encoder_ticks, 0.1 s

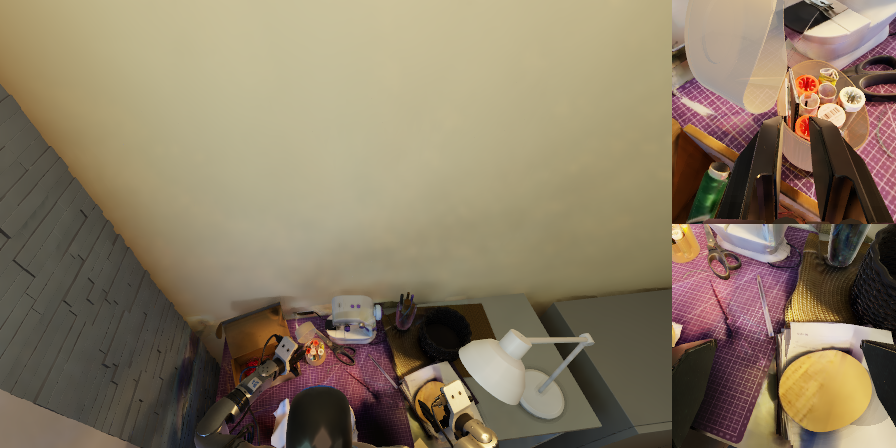R joints 13 -36 -69 -48 14 75 84, 164 -272 198, 74 35 -58, 39 -92 -5, 82. L joints -49 64 -59 1 -65 9 -4, 352 94 79, 64 -60 -48, -68 -73 2, 14. Camera -88 -34 1122, 69 0 -72, -3 -100 -3
2197,1640,1261,1499,2210,2903,3006,82,1485,2779,1381,2054,1307,2154,2005,14

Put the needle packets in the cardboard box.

2197,1640,1261,1499,2210,2903,3005,82,1473,2763,1378,2070,1311,2163,2005,14
